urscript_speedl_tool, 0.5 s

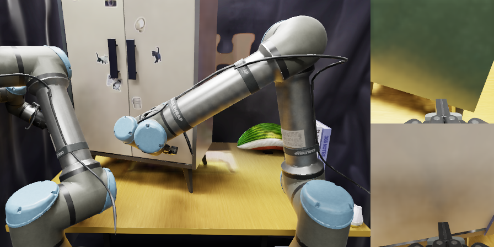R -54 392 939, 38 53 76, 89 0 -45, 0. L -530 395 1150, 86 50 5, 6 0 -100, 1. Camera 582, 0 28 96, 100 -1 0

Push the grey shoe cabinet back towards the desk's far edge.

speedl(in_tool([-0.007, 0.051, 0.010, -0.13, 0.03, 0.08]), a=5) # right
rq_move(254) # right
speedl(in_tool([0.000, 0.000, 0.000, 0.00, 0.00, 0.00]), a=5) # left
rq_move(255) # left
